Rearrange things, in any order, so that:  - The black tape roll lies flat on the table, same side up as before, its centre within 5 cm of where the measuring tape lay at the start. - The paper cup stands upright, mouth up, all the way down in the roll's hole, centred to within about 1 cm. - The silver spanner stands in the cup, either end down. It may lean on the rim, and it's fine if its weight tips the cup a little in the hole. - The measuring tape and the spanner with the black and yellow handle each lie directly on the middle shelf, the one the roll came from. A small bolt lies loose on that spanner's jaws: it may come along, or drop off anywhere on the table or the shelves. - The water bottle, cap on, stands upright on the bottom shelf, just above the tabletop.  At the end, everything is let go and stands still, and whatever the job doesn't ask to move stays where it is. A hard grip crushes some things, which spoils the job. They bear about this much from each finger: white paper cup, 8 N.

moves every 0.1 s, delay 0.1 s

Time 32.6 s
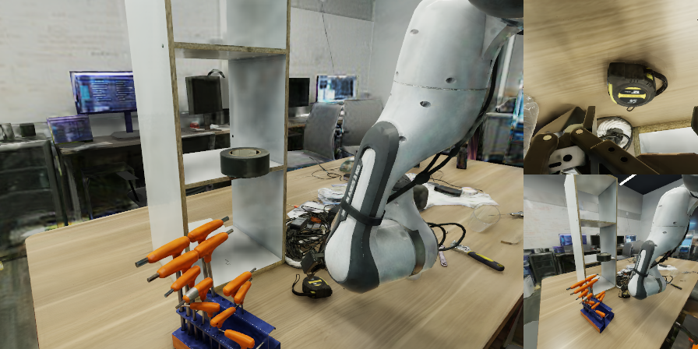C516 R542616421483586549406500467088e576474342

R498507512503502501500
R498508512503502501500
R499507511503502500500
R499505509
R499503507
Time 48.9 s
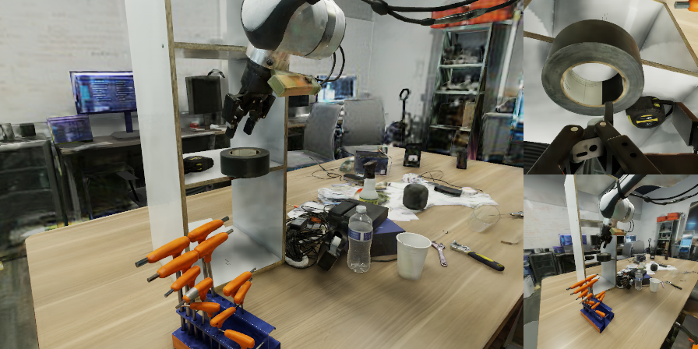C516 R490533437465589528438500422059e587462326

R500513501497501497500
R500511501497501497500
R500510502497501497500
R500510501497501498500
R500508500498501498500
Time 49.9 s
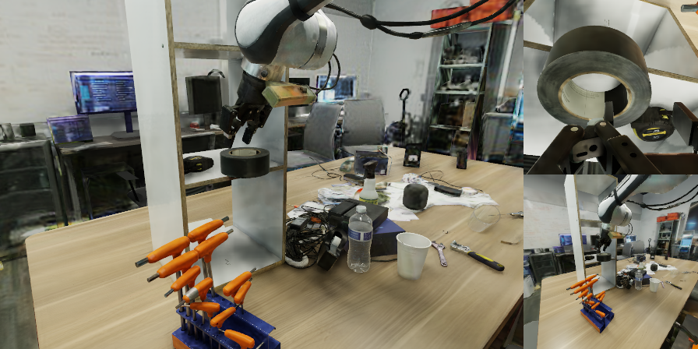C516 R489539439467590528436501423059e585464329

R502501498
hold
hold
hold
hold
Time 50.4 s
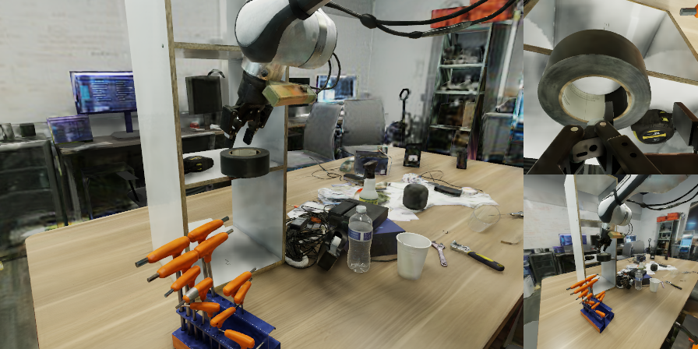C516 R489539438468591527436500423059e584464329

hold
R496508502
R492516504
R489525506499500500500
R486530509
R485528512
R485525512
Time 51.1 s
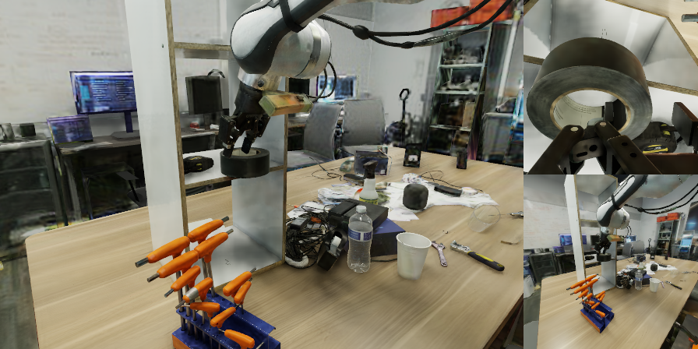C516 R488547439470592524436500423059e582466332

R487519511
R489514509
R491507507
R493502505
R494499504502500502460
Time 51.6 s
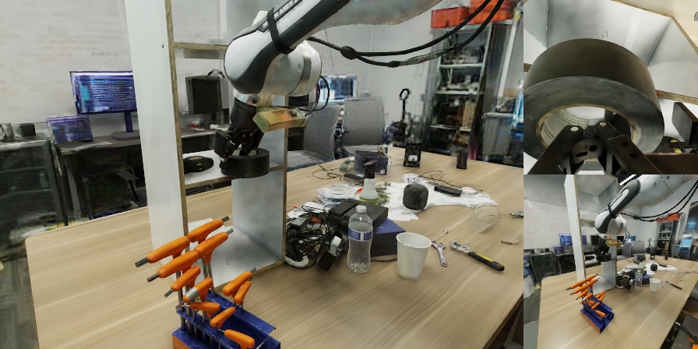C516 R485553441471592524436500423059e579469335

R495498503502500502460
R496498503502500502460
R496499503501500502460
R497500502501500502463
R498501502501500501470
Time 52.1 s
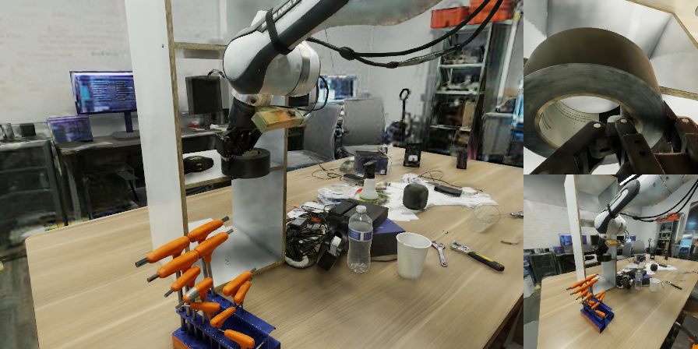C516 R484553441470592525436500423030e578469335

R498501501500500501470
R499501500500500501470
hold
hold
hold
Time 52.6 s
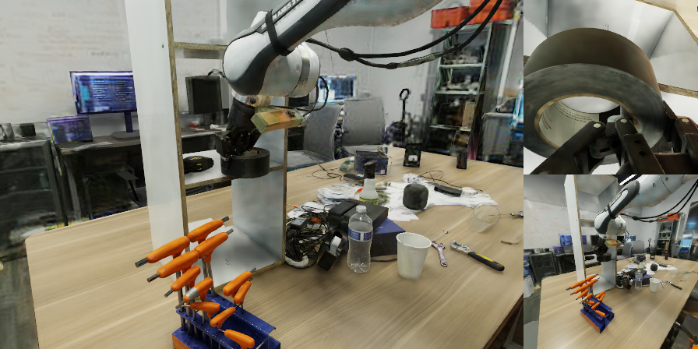C516 R484553442469592526436501423030e578469335

hold
R500497498
R501494497
R501487495
R502481494
R502481494
R503481495
R504482495
R504484495
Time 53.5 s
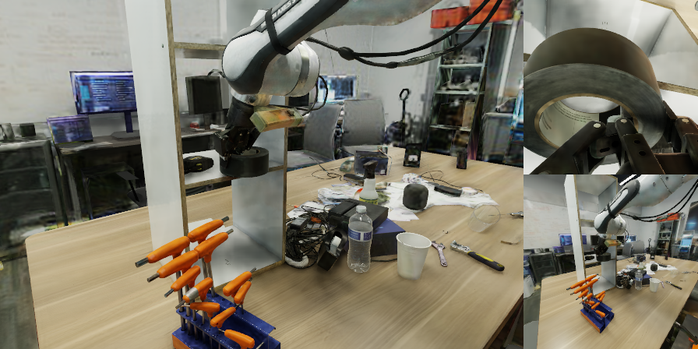C516 R483552441469591526436501423031e578469335

R504486495
R504491496
R502496498
hold
R500504500
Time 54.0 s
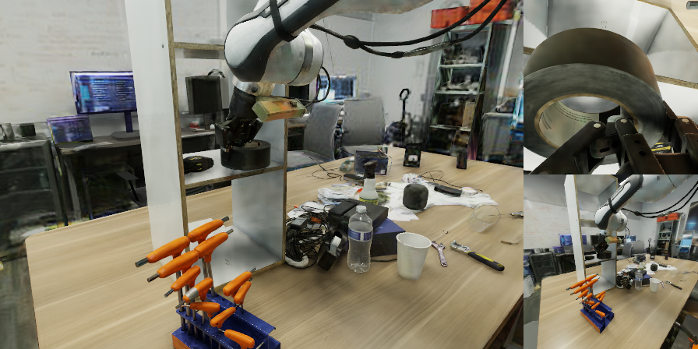C516 R485547440469591526436500423031e580467333

R499504501
R499504501
R499503501
R499503501
R499502501
hold
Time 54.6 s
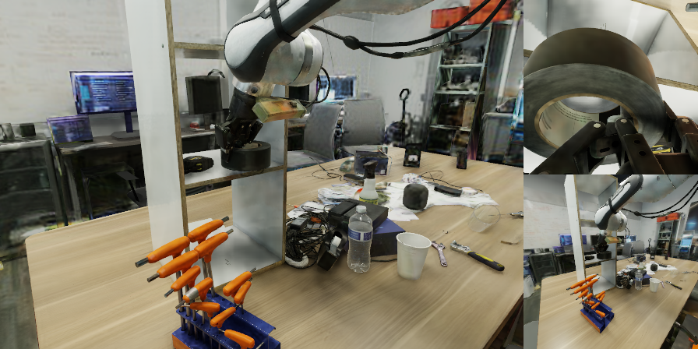C516 R485548440469592525436500423031e580467333

hold
hold
hold
hold
hold
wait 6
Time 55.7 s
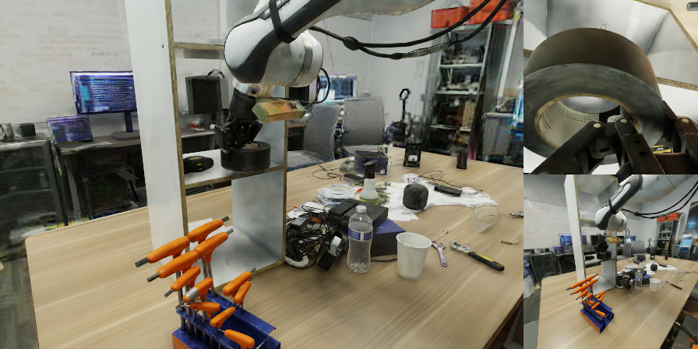C516 R484548440469591526436500423031e580467333

R505498497501501500490
R511495493
R522493484501503500490
R534491476502505500490
R544490469503506499490
R551491465503506498490
R554498464503506498490
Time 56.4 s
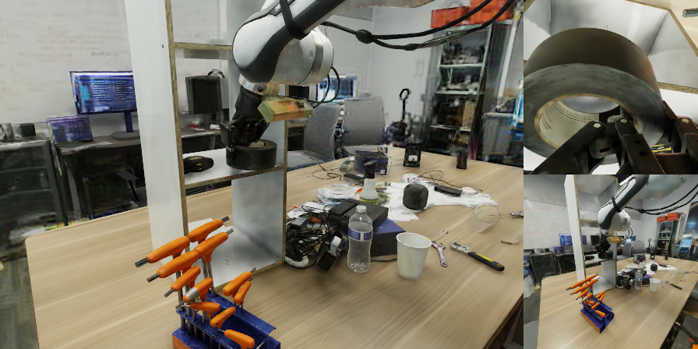C516 R489546437468590529433500426031e584464329

R555506464503506498490
R552518468502506498490
R548527472501506498490
R542534477501505498490
R537538482500505498490
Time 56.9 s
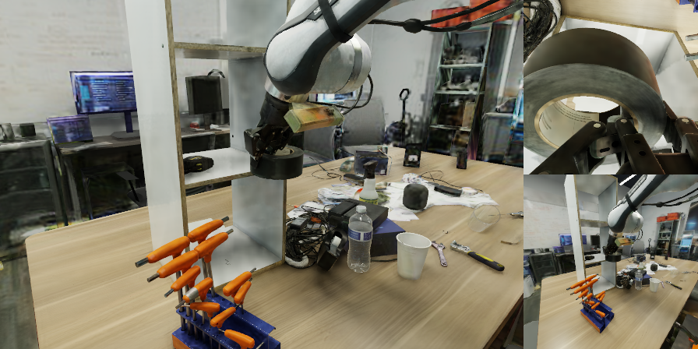C516 R504550428471590532427501431031e593459320

R532541486500504498490
R529541489500504498490
R526542492501504498490
R524543495501503498490
R521545497500503498490
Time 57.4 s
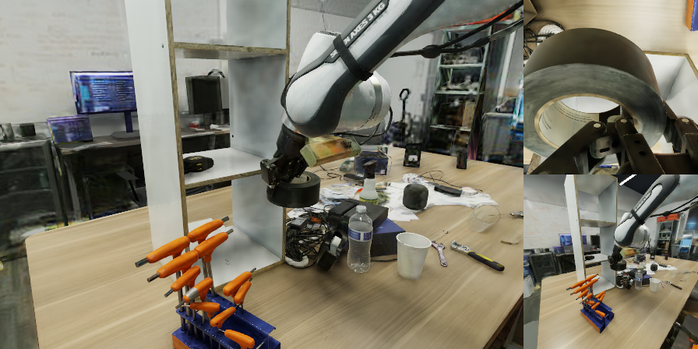C516 R513565424474591533423501436031e594459320

R520546499500503498490
R518546501500503499490
R516546501
R515547501500502499490
R514547501500502499490
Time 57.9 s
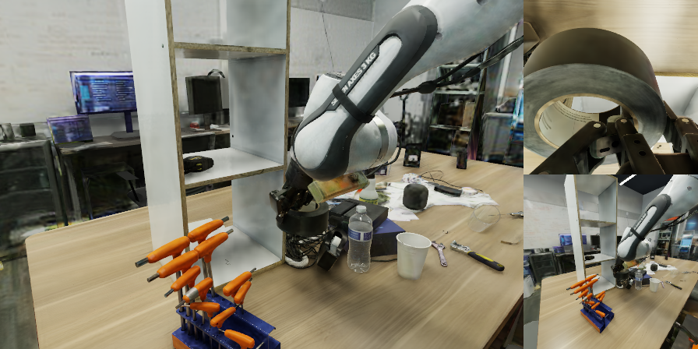C516 R518582424476591533421501439031e589461326

R512547501500502499490
R512547501
R511547502500501500490
R511547502500501500490
R510547501
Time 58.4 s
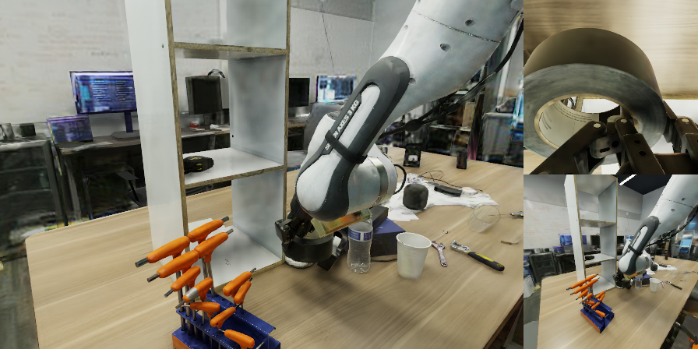C516 R522600425477591534418501442031e583467335

R509547501
R507547502500499500490
R506545503
R504533505
R502529506
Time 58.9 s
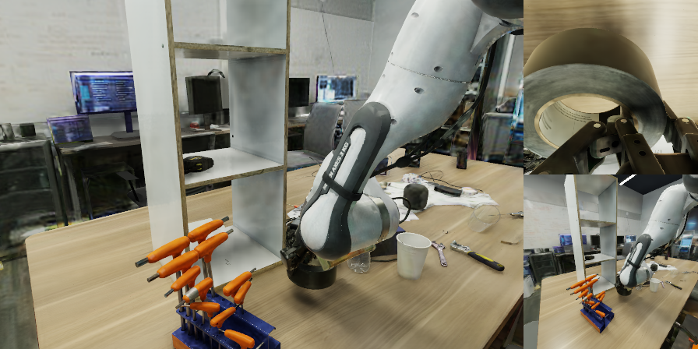C516 R525617424477591533417500444031e578475345

R501523505
R500521504
R500519504
R501514503
R501512503
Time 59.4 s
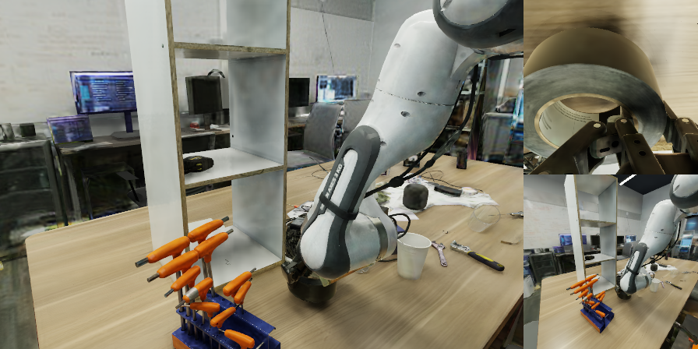C516 R525626425477591533417499444031e576481351

R501510503
R501510503
R501510502
R501511502
R501509502
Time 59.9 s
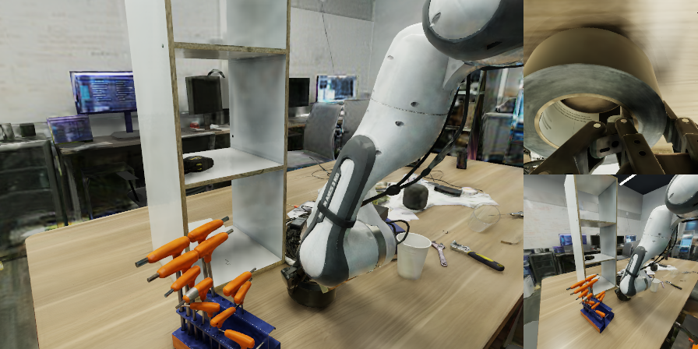C516 R525629425477591533417499445031e575484353

R501506502
R501503502
R501501502
R502501501
R502501501
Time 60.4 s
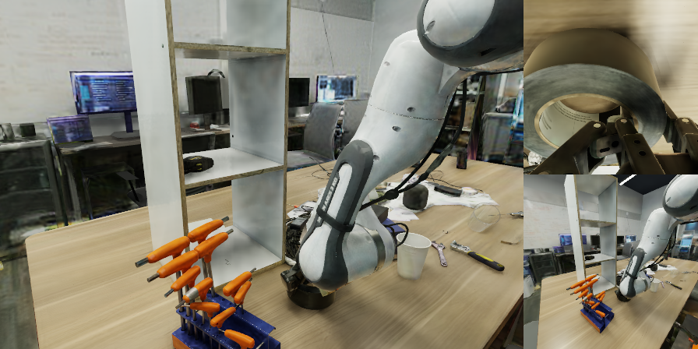C516 R525631425477591534417500444031e574485354

hold
hold
hold
hold
hold
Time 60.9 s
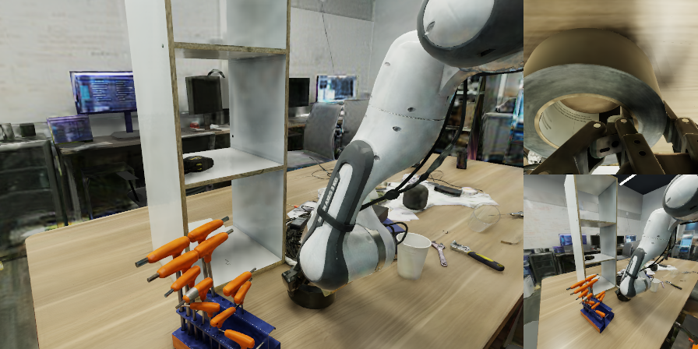C516 R525631426477591534418501442031e574485354

R500500499499501500520
R500500499499501500520
R500500499499501500520
R500501499499501500513
R501502497
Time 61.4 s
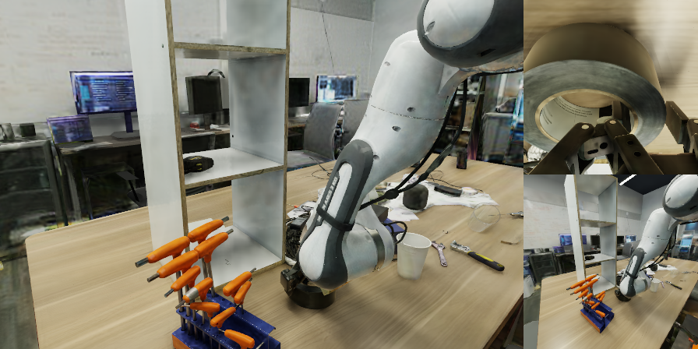C516 R525631426477591534418501442048e574485354

R501502497
R502502497
R502502497
R502502497
R501502497
R501501497
R501501498
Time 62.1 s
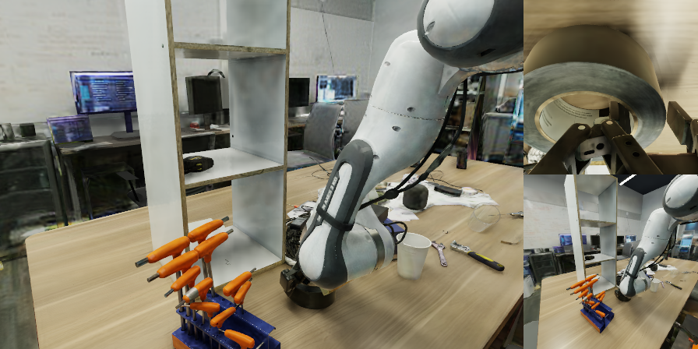C516 R525631426477591533418500443050e575485354

R503492496
R505484493
R507475490
R508467487
R514458485501501500500
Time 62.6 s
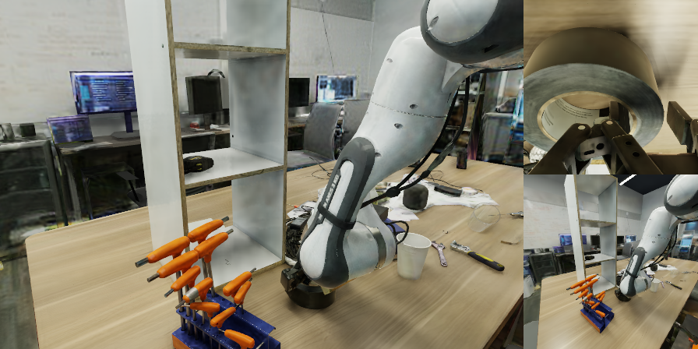C516 R526628425477591533418500443050e576482352

R519452483501502501500
R531448483503505502500
R542446484505508502500
R549449488507510503538
R552453491509511503538
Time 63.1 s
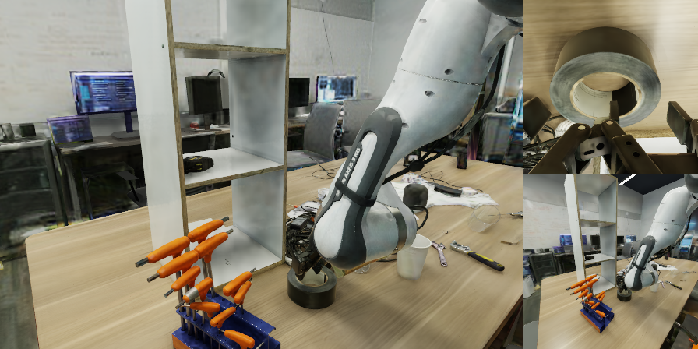C516 R533615422477590537415500448052e582473344

R552459495509512504535
R551463497509512504526
R537472498507509503516
R537473501507509502507
R537473504507510503500
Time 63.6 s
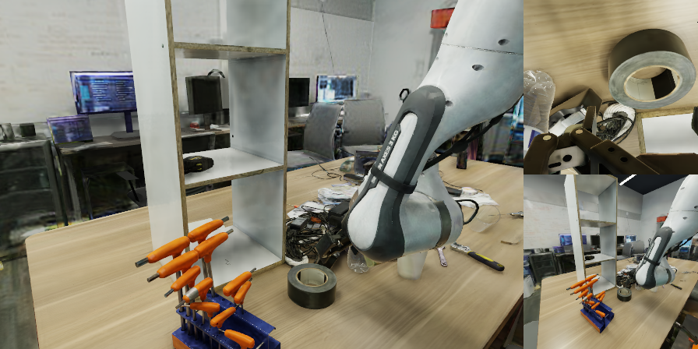C516 R550604422480586547408500460088e589466336

R529477505506507502500
R532477508507508502500
R536476512508509502500
R540476518508511502500
R542477521508511502500
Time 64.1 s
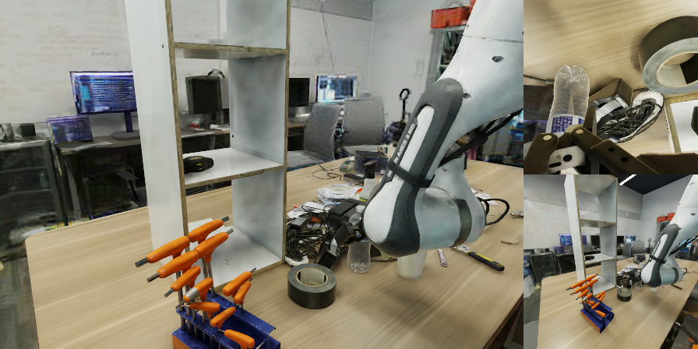C516 R562599425484583554404501471088e593463333

R531481516506508502500
R525484518506507502500
R520487519506506501500
R518488521506505501500
R514490519505504501500
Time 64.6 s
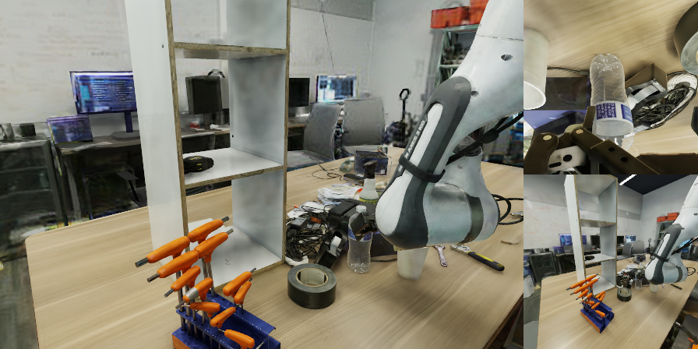C516 R573596430489580559402500482088e595463334

R509493521505503501500
R505496522504502500500
R503499522504501500500
R503500522504501500500
R503501521504501500500
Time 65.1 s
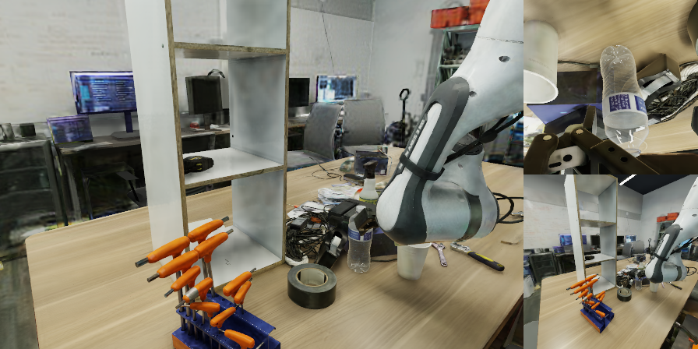C516 R576595434491579561401500486088e596464335

R503500521504500500500
R502500520504500500500
R501499518504500500500
R500497515503499500500
R499497513503499500500
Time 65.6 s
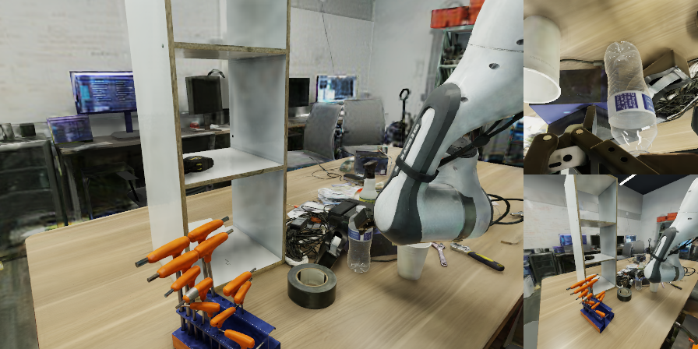C516 R577596437492578561401499487088e595465338

R500496511503499500500
R500496510503499500500
R500496510503499499500
R500497509
R500498506
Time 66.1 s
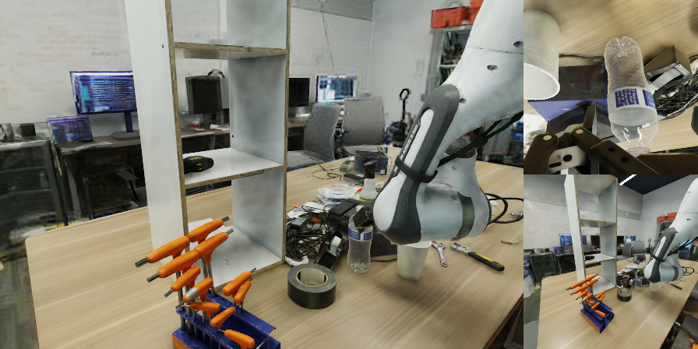C516 R577596439491578562401500487088e595466339

R499499503
R498500500
R497500499
R498499499
hold
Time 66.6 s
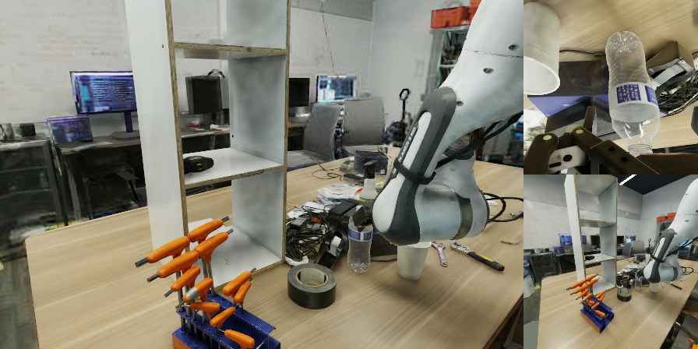C516 R577595441491577564401500486088e594466340

hold
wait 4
R499505510502500501500
R497510521504500501500
R495517533505500501500
R494524541505500501500
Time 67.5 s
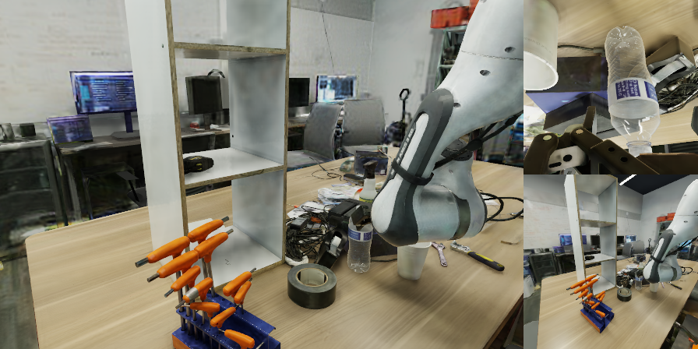C516 R576595443491575565401501486088e593468341

R496522534504500502500
R496522532
R496520530
R495514523
R494512521
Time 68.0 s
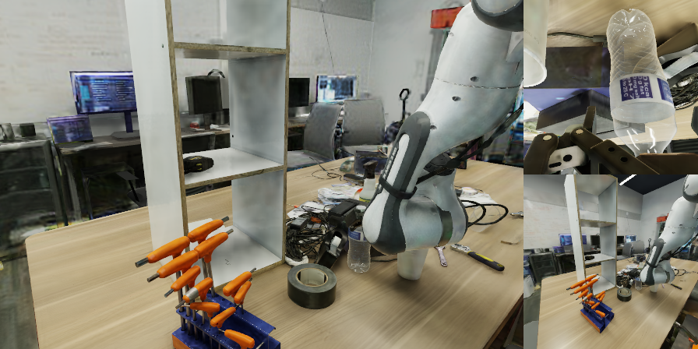C516 R575601455492573568401502486088e590475351

R494512518
R495510513
R496509508
R497508504498500502460
R497506502498500502460
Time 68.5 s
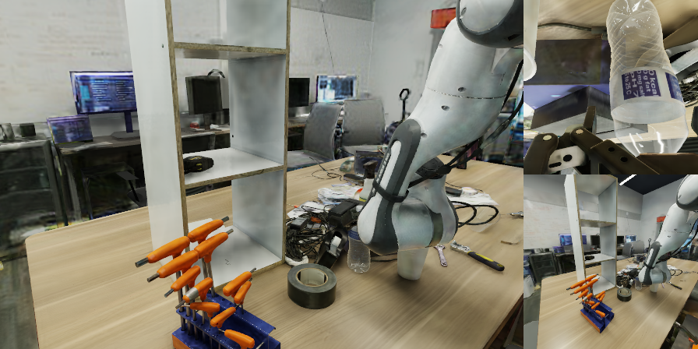C516 R575603459492572569401502486087e589479355

R498505501498500502460
R499503500499500501460
R500502500499500501460
R499503498499500500460
R499503498499500500460
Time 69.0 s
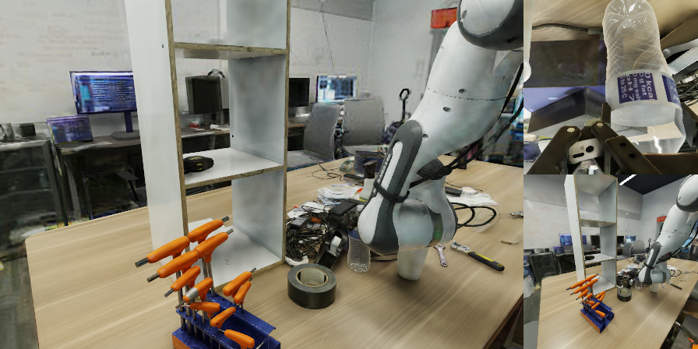C516 R574604460490572569401500486063e590479356

R499503498499500500460
R499503498
R499503498
R499503498
R499503497
R499498497
R499494497
R499486497
R499478497
R499478497
R500479498
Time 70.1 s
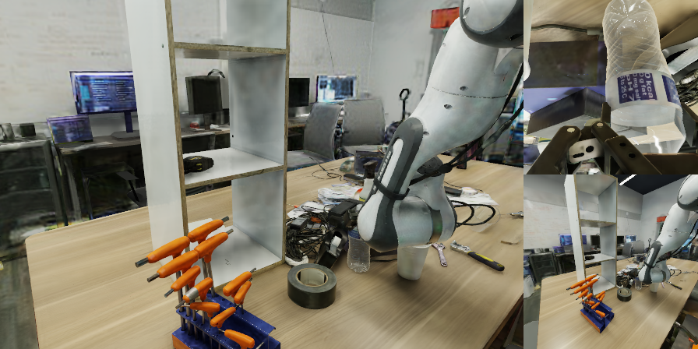C516 R574603460490573568401500486063e591478355

R501482497
R501485496
R502487496
R502487496
R502488495
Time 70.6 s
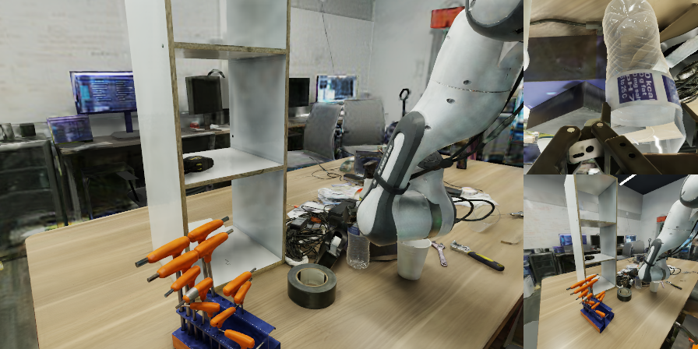C516 R573601460490573567401499486063e591477353

R502491495
R502495496
R503498498
R503500500
R503501502
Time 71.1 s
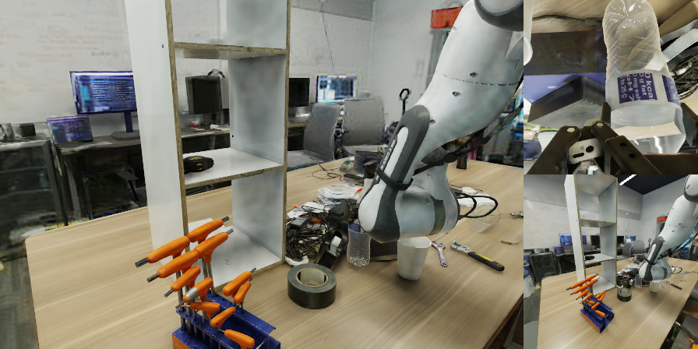C516 R573598459490573568401499486063e592475351

R502502503
R501501503
R500501502
R499502502
R499502502
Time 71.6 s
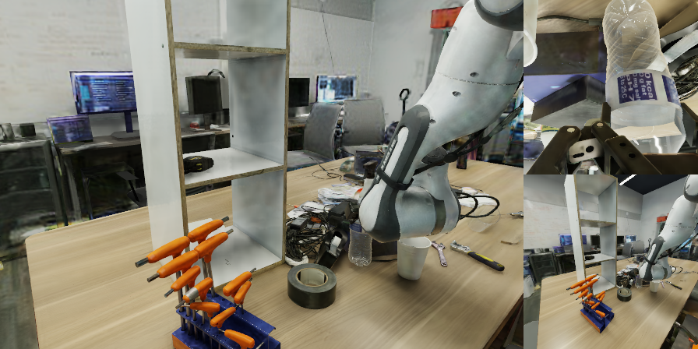C516 R574598459490573568401500486063e592475351

R499502502
R499501502
R499501502
R500501502
R500501502
R500501503
R500501503
R500500503
R500500502
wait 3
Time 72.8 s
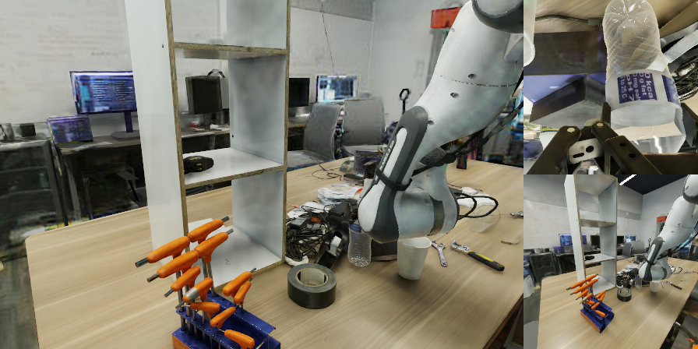C516 R574598459490573568401500486063e592474350

hold
R500487499500499500490
R499474498501498499490
R498461494502497498490
R497451489502495498490
R492449481501493498490
R489450473501492497490
R479456468501490498490
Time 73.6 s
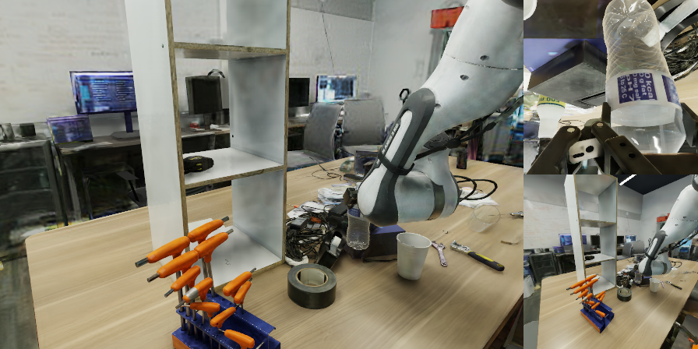C516 R572585461489569572402503482063e593470345

R471463466501489498490
R463474467500489499490
R458482468499489499490
R456491471498489500490
R455497474498490500490
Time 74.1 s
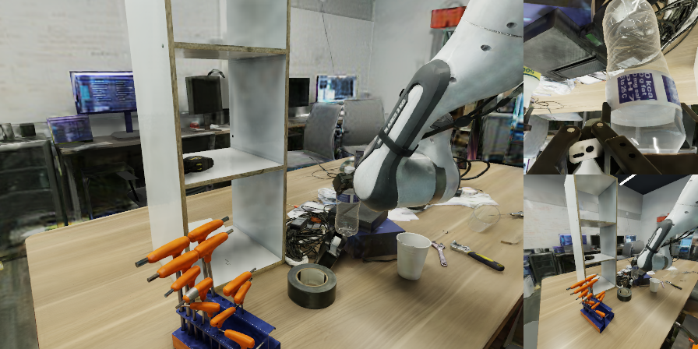C516 R558573454480566573405505470063e594464335

R455502477497490501490
R455505479497491501490
R455508481496491501490
R454510484496492501490
R452513487496493501490
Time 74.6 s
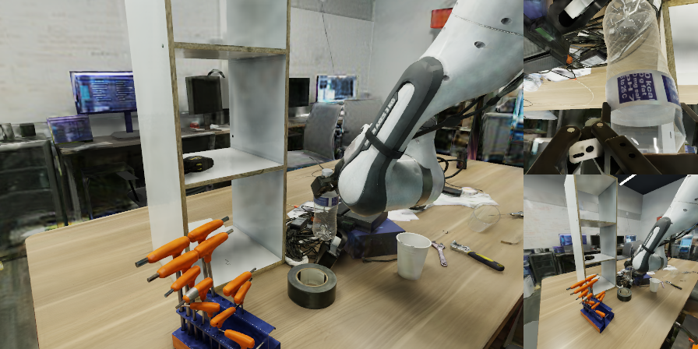C516 R544574449473566570408504460063e591464334

R451514491496493502490
R450516494495494502490
R451517496495494502490
R451517500496494501490
R450518502496494501490
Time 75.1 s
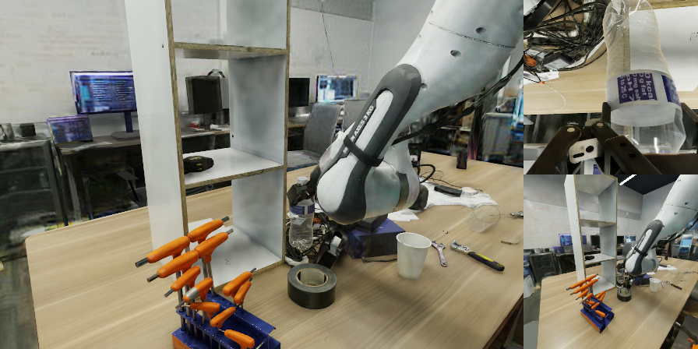C516 R526579445466568564413502451063e586467337

R450518506496495501490
R451519509496495501490
R452519513496495501490
R454520517496496501490
R455520521497496500490
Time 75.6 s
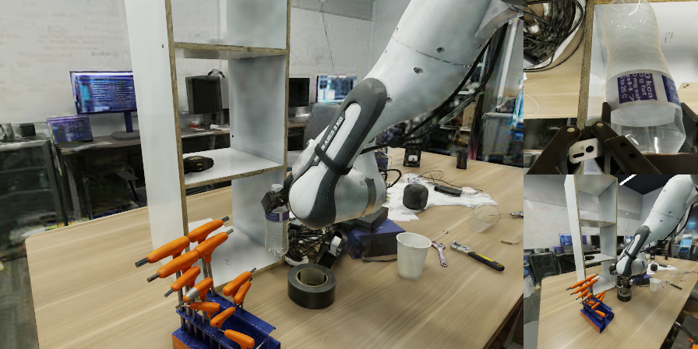C516 R510585448462570560416501445063e579474343

R456520524497496500490
R456520525498496499490
R460519525498496499490
R468516520498497499490
R474515517499497499490
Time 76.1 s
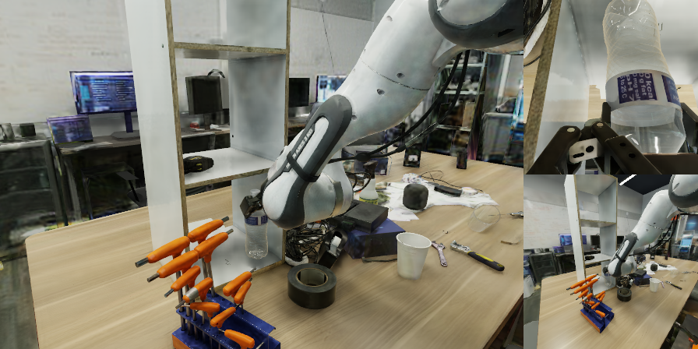C516 R497591455460572557418500442063e573482349

R478513515
R480512512
R484513509
R487513506499498499490
R492511504
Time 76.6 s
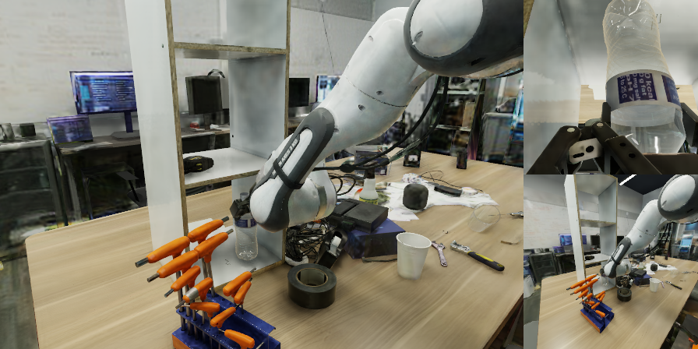C516 R491595459459571557419500441063e569488353

R495510503
R496510501
R497510500
R497511500
R497509500
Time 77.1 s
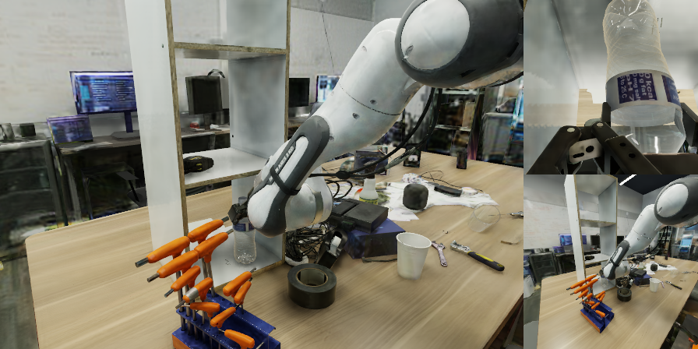C516 R490598460459572556419500441063e568491354

R497506500
R497503500
R497501500
R498501499
R499501499
